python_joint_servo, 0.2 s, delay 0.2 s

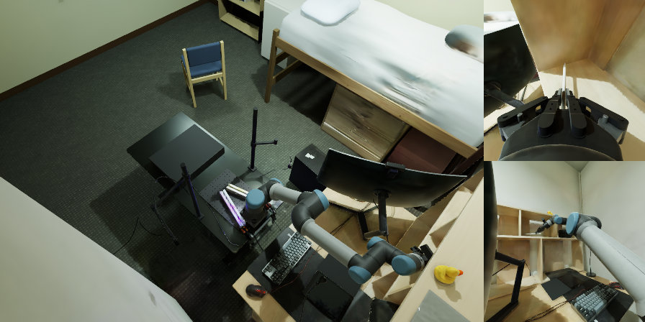R joints -188 -43 19 -90 -41 -59, 865 196 544, 38 70 -60, 88 -47 0, 9. Camera 489 -639 1871, -38 40 -83, 73 69 0
arm.servo_j([-3.289, -0.750, 0.339, -1.578, -0.719, -1.034])
arm.gripper.move(0.009)

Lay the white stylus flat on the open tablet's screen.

arm.servo_j([-3.276, -0.937, 0.605, -1.754, -0.874, -0.840])
arm.gripper.move(0.000)
